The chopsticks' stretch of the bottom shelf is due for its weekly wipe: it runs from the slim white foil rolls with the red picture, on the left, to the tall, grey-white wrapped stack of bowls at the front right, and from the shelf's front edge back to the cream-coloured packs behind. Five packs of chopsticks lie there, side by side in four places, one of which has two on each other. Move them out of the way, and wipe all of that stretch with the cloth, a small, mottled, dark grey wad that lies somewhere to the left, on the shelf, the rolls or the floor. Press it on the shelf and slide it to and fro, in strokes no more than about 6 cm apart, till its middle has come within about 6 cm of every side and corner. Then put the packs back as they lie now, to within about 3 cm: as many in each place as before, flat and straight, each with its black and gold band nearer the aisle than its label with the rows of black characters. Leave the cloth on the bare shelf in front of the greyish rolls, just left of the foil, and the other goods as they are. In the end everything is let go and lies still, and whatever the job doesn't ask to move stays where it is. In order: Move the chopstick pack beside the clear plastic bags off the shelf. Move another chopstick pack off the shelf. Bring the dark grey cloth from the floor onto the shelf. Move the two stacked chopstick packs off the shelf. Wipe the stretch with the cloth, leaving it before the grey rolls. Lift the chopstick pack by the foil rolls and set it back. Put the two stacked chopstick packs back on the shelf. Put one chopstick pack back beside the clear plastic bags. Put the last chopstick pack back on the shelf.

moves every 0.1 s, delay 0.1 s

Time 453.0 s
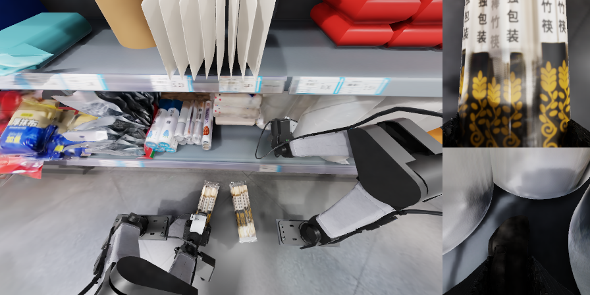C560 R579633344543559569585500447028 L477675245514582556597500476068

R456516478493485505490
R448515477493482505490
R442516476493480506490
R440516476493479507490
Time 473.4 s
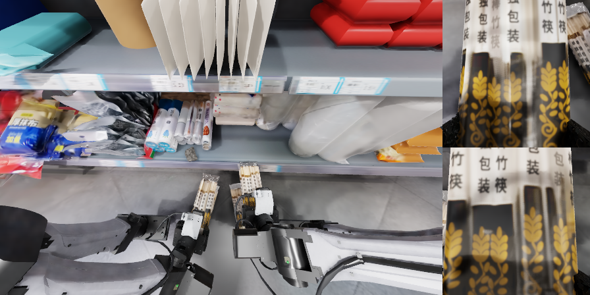C560 R533630261499585552600501500068 L478640245516582555597498475068

R508487535506499500490 L502473505
R505488538506498502490 L508473510499500502490
R506487547506500504490 L516468512
R500487537506499505490 L515473509
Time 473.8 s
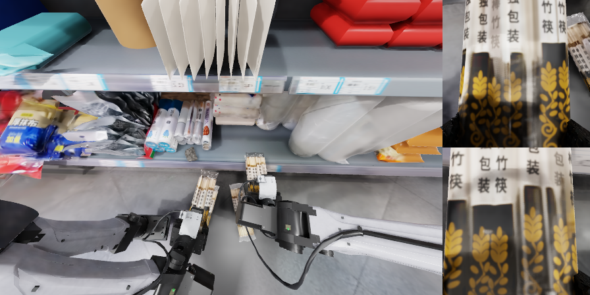C560 R540629271507585552600495495068 L478633247513582556597500477068

R496487536506496506490 L519481514499504501490
R495487540506495507490 L524488520500505502490
R499486548507497508490 L532489527499505500490
R496485540508497507490 L534490518499505497490
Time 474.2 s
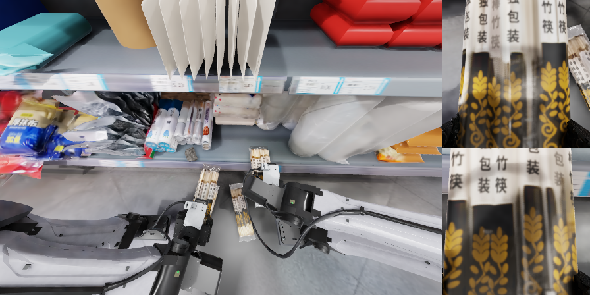C560 R545630281510586550599493493068 L481629254510582556597504477068

R491485541508495507490 L537493519499505496490
R490485546508495508490 L538495523499504496490
R493486555509496508490 L541495531499501496490
R489485548510496507490 L538494523499502494490
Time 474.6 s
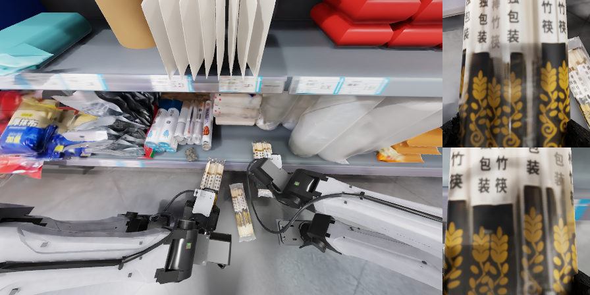C560 R550631290510587548599493492068 L486628262508582556597506477068

R482483551511494508490 L538494525499501494490
R478481558512494509490 L536495530499500493490
R479482566511495509490 L537495539499497493490
R480481554511495508490 L533494529499499493490
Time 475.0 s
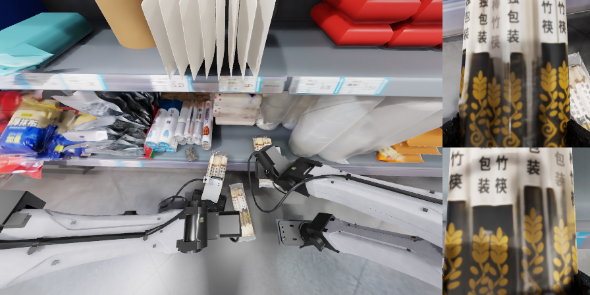C560 R552633300510587547599492493068 L491629271505583556598508480068

R480483542511495508490 L534494529499499492490
R481485533511495507490 L534494532500498492490
R482487533511497507490 L536494542500495492490
R483485530510498507490 L532494532501497492490
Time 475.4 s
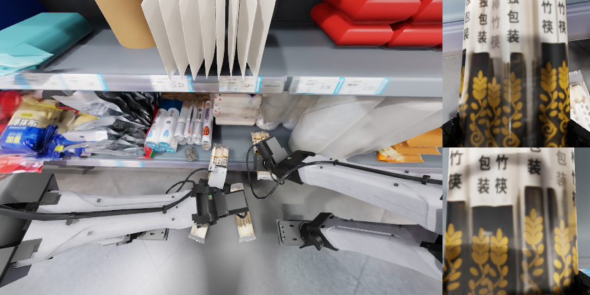C560 R551635308508587549600493495068 L495629281501583556599508486068

R484486528509498507490 L530494533501498492490
R484487527509498507490 L526495537501498492490
R485489528509498507490 L527496547501496492490
R485488526509498506490 L525495538501497492490
